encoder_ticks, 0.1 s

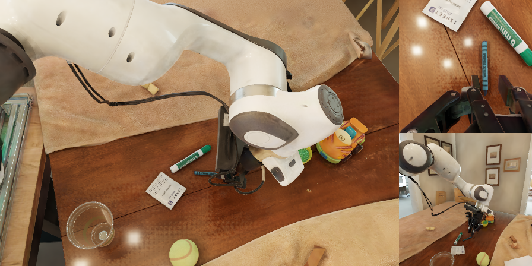R joints 2 51 -8 -77 8 101 1, 607 -31 44, -45 5 -89, 13 99 0, 30. Camera 534 -313 785, 3 46 -89, 100 -6 0
2076,2627,1952,1174,2137,3193,2056,30

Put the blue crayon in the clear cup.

2078,2617,1952,1141,2141,3233,2059,30
